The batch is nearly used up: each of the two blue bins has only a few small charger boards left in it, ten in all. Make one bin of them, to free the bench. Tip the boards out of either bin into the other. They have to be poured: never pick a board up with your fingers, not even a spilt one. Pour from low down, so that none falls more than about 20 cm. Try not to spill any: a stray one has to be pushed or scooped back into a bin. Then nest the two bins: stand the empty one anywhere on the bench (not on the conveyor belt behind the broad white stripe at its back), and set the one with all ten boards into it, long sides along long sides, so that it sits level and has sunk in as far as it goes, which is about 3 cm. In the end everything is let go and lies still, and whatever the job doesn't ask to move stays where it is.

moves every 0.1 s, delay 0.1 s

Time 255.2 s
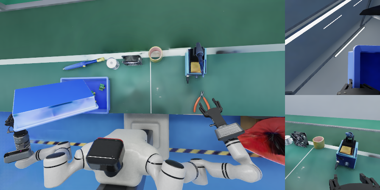C599 R556690235470560574593500537062e542670155 L337628228533461586569572506005e360673164

L503503493502500500496e505501487
L500502493
L500501496
hold
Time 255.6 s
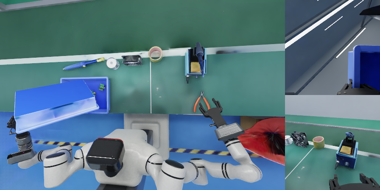C599 R556690235470560574593500537062e542670155 L338629226533460585569572508005e362673162

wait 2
L502500505497502498496
L503500510494504496496
L504499518489504495496
L505498523485505494496
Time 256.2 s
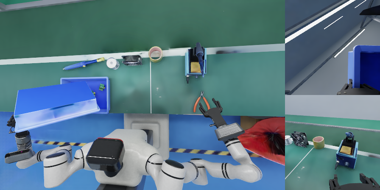C599 R556690235470560574593500537062e542670155 L339629230535465587573568498005e361672161

L507501524483504494496
L508503524483504494496
L510506524483504495496
L511508525483503495496
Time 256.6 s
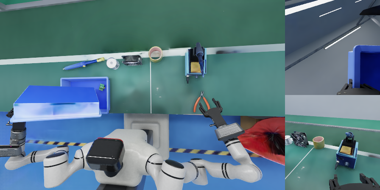C599 R556690235470560574593500537062e542670155 L344630240539484590578557476005e357670160

L513511524482502496496
L514513523482502497496
L514516523482502497496
L515517523482501497496
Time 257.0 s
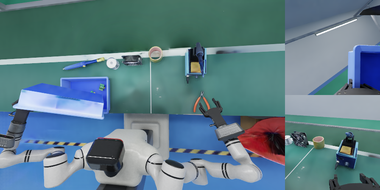C599 R556690235470560574593500537062e542670155 L350636250543505590581543459005e353666160

L518518522482501498496
L519519521482501498496
L519520519482500498496
L519520519483500499496
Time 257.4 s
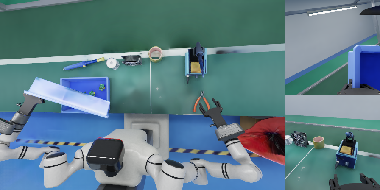C599 R556690235470560574593500537062e542670155 L359645258545527585582525448005e347661163

L511511512490500500496
L512511511490499500496
L518519513485499498496
L515513510490500500496
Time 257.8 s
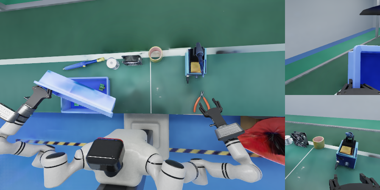C599 R556690235470560574593500537062e542670155 L366653263546543578582512444005e343657167

L513512510490499501496
L519519511486498499496
L516513509490499500496
L515512508490499500496
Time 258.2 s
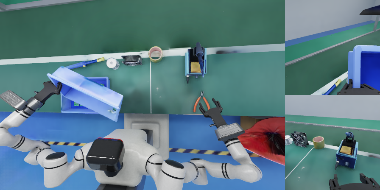C599 R556690235470560574593500537062e542670155 L373659266546554570583502444005e340652173

L521518509486498500496
L517513507490499501496
L516513506491498501496
L521520505486497500496
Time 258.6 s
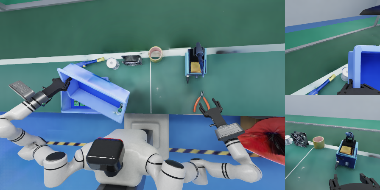C599 R556690235470560574593500537062e542670155 L381666268545565561585490448005e338648181

L519514503490499501496
L518513504491498501496
L523519502487496501496
L520514502490498501496
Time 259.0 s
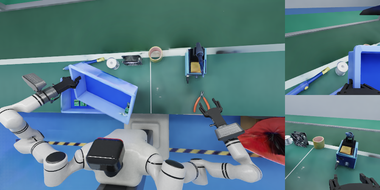C599 R556690235470560574593500537062e542670155 L391674269543576549586481454005e339645191

L519513503491498502496
L523519501487495502496
L523515500490497501496
L523514500491497501496
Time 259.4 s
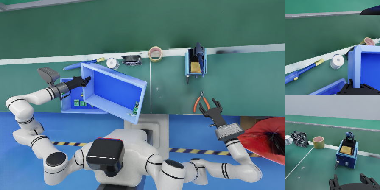C599 R556690235470560574593500537062e542670155 L400681269540583539589475461005e343643203

L526519497488495502496
L527516498489497502496
L527516498490497502496
L527519495490495503496
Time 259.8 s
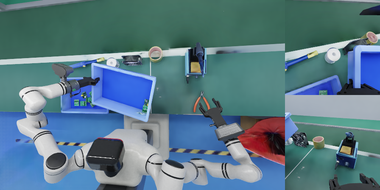C599 R556690235470560574593500537062e542670155 L410689267536590526592471472005e350642214

L529519494490496503496
L528520494491496502496
L528521493491495503496
L528522491491495503496
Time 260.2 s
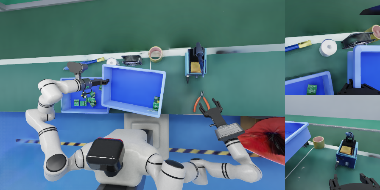C599 R556690235470560574593500537062e542670155 L421698264531594515595472484005e360644222

L519512495495498502496
L516515494495498502496
L517523493494496503496
L523527491493496503496
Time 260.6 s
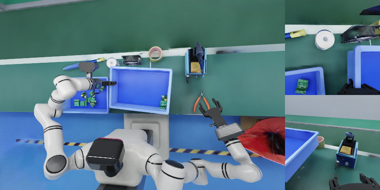C599 R556690235470560574593500537062e542670155 L428706261526596507596474492005e368646226

L517515496497498501496
L511517499499499500496
L506523499
L506525498499499501495
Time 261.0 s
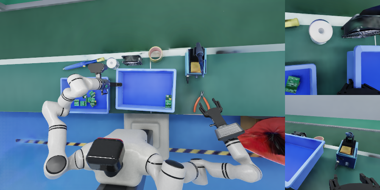C599 R556690235470560574593500537062e542670155 L433714259525597504597476496006e374650226

L506520499
L505514500
L503511500
L501510502
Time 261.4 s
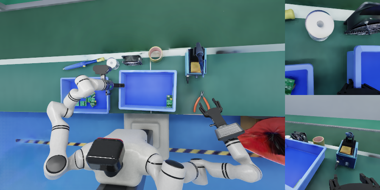C599 R556690235470560574593500537062e542670155 L435721258524597503597476497006e376654224

L500509502
L501507501
L501506501
L501507502
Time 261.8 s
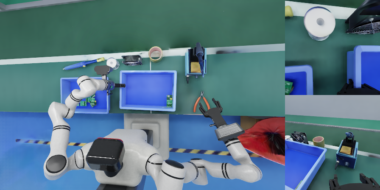C599 R556690235470560574593500537062e542670155 L435724258524597503597476497006e376656223

L500507502
L501505501
L501503501
L500502501
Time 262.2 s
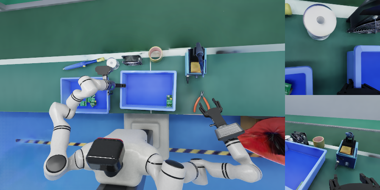C599 R556690235470560574593500537062e542670155 L435726258524597503597476497006e376656223

L500501501
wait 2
L501489501
L501477501500500501495
L496460504501501501495
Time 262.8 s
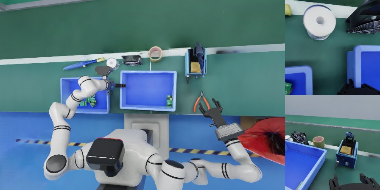C599 R556690235470560574593500537062e542670155 L435722258524597503597476497006e376654224

L490451506502502501495
L478453514505504501495
L468458520508506501495
L460463522509506502495
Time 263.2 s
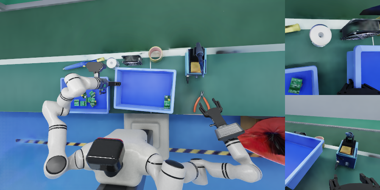C599 R556690235470560574593500537062e542670155 L428704263524597508597477489006e372646227

L458465522510507503495
L456467521510507503495
L456468521510506503495
L455469520511506504495
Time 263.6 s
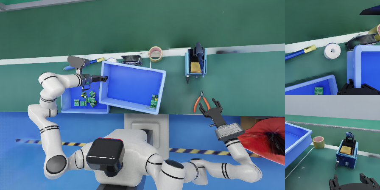C599 R556690235470560574593500537062e542670155 L412690272523595519595482474006e362638225

L455468519511506504495e471478486
L454468517511506504495e471478483
L454466519513506503495
L455467517513506504495
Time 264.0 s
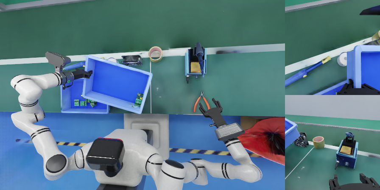C599 R556690235470560574593500537062e542670155 L394678279521592532592493461006e351631219

L455468515512505504495
L455466514513505505495
L455466513514505505495
L457466510514506505495
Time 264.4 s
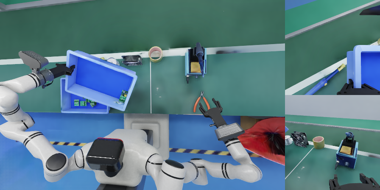C599 R556690235470560574593500537062e542670155 L377664285519586547587508451006e343627211

L457467508513505505495
L458468506513504505495
L460468505514504505495
L462470503514504505495
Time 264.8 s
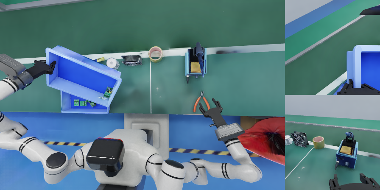C599 R556690235470560574593500537062e542670155 L361651288518576562581525446006e337625201

L463471501514504505495
L465473498514504505495
L467475496514503504495
L470477493515503503495
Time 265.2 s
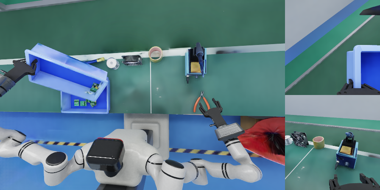C599 R556690235470560574593500537062e542670155 L347639287517563576574543448006e334628191

L472479490515503502495
L475482486515503501495
L477482484516503500495
L479484479516502498495
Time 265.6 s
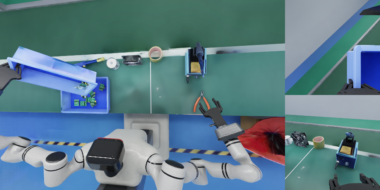C599 R556690235470560574593500537062e542670155 L336630282520545587569557455006e334636182

L481485476517502497495
L484488472517502497495e512532484
L485490469516501496496
L493497480509501497496
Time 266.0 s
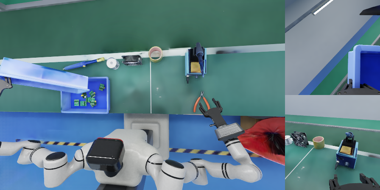C599 R556690235470560574593500537062e542670155 L329624271523521595569566469005e337647175

L495498479509500498496
L494494470513501499496
L494498475510501497496
L497501475510501497496
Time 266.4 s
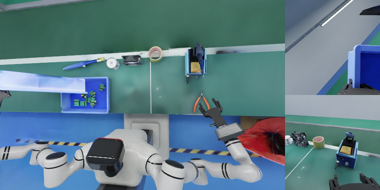C599 R556690235470560574593500537062e542670155 L326623261524507597570568478005e342655170

L498498468513500498496
L496500471510500497496
L499502472510500498496
L500502467512499499496
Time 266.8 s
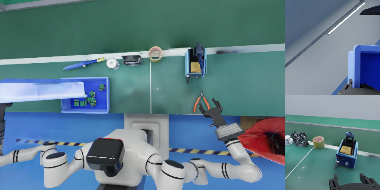C599 R556690235470560574593500537062e542670155 L325622251523493597570570488005e347661167

L500504469511499498496
L502505469510499499496
L503506466511498500496
L503506467511498499496
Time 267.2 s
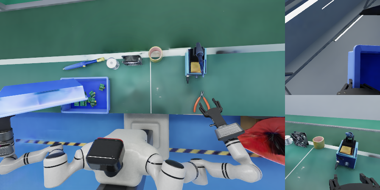C599 R556690235470560574593500537062e542670155 L325624236520476595570571503005e355668163

L505508468511498499496
L507509466512497500496
L506510468511497500496
L508511469511497500496
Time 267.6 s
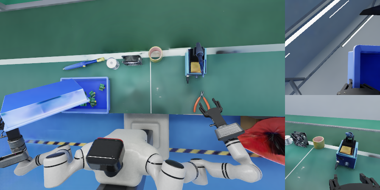C599 R556690235470560574593500537062e542670155 L326627223516461591569570518005e362673161

L510511468511496501496
L510512469511496501496
L512512469511495501496
L514513469511494501496
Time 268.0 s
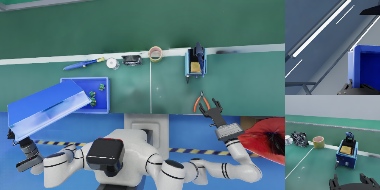C599 R556690235470560574593500537062e542670155 L330632211510448585566568534005e370677160

L514514470511494501496
L515513473510494500496
L515511476509494501496e521505492
L514510480507495501496e518503491
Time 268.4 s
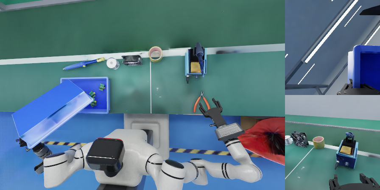C599 R556690235470560574593500537062e542670155 L335638200504436577560563549005e377679160

L510508483506496500496
L509506487505497501496
L508504490504498501496
L508503491503498501496
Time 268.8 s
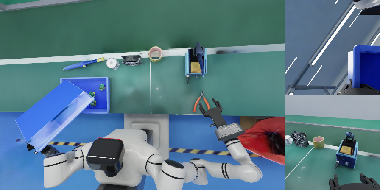C599 R556690235470560574593500537062e542670155 L338640194500431573558559556005e382680158

L507503493502498501496e508500493
L506502494502498501496e508499491
L503502493
L503502493502498500496
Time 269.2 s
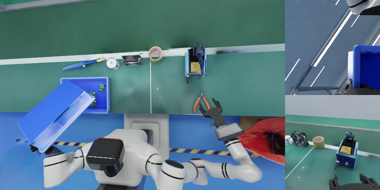C599 R556690235470560574593500537062e542670155 L340642192498430571556558559005e384680156

L506502494502498501496
L505501496
L503500498
L503499499
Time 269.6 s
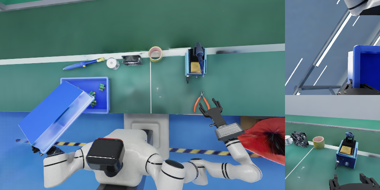C599 R556690235470560574593500537062e542670155 L340643191496429570554557561005e385680156

L503499499
L503499499
L503499499
L502499499
hold
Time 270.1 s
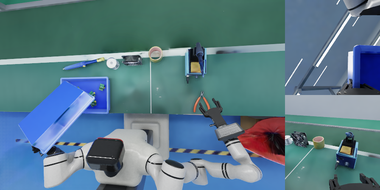C599 R556690235470560574593500537062e542670155 L341642190497428570554557561005e385680156

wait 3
L498498504498503498496
L495496509496507497496
L490494516492510494496
L489493521489512492496
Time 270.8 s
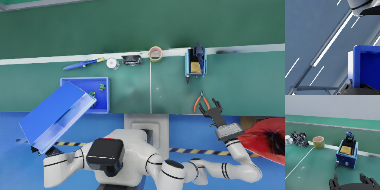C599 R556690235470560574593500537062e542670155 L340641194501433574563558552005e384679154

L490493523488511492496
L491493524488511492496e494493485
L493494524487511492496e494492484
L493493523487510491496
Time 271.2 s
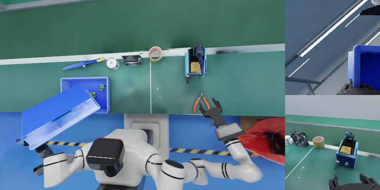C599 R556690235470560574593500537062e542670155 L338638203508446584577556529005e381677151

L496496526487509492496
L498498527486509492496
L500501528485509492496
L501502528485508493496
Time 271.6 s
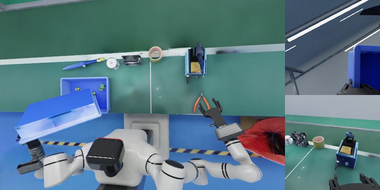C599 R556690235470560574593500537062e542670155 L338637215516462591587550506005e377675147

L503505529484507494496
L505507529484507494496
L507510529483507494496
L507511529483506495496
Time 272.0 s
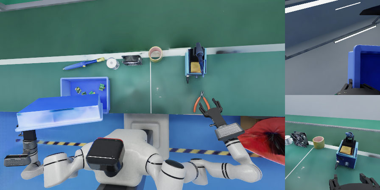C599 R556690235470560574593500537062e542670155 L341640226524483595591539484005e371671145

L509513529483506496496
L511515529483506496496
L512516528483505497496
L513516528483505497496
